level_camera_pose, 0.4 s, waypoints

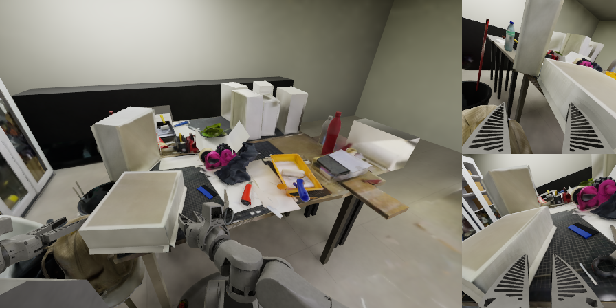R -153 525 466, -55 37 75, 83 33 44, 45. L -548 533 451, 30 32 90, 94 -25 -23, 114. Base. Camera 590, 0 50 87, 100 0 0
R462631367445537575583533544045 L363633363530532590594475477114 B500500500

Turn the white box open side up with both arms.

R459635374445536576583534544045 L364637371528533590595477479114
